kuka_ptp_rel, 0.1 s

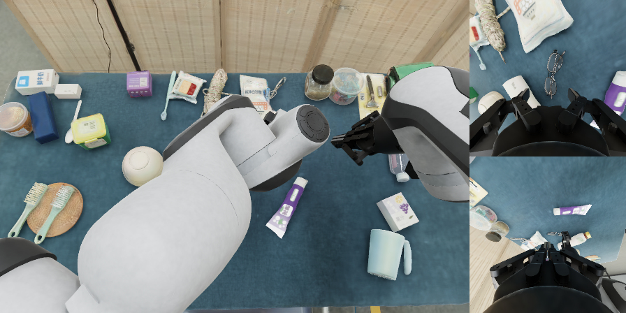R joints -1 0 -10 -133 44 134 32, 546 -268 234, 26 46 -85, -88 48 0, 2. L joints -45 35 10 -104 17 134 -70, 548 -79 70, 14 27 -95, -38 -88 -30, 84. Camera 253 -39 817, 39 0 -92, 5 -100 2

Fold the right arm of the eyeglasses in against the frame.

R: GRIP(0.0)
L: PTP_REL {A1 0.82, A2 -1.77, A3 -0.55, A4 -0.18, A5 -1.40, A6 -1.10, A7 1.70}
L: GRIP(85.0)
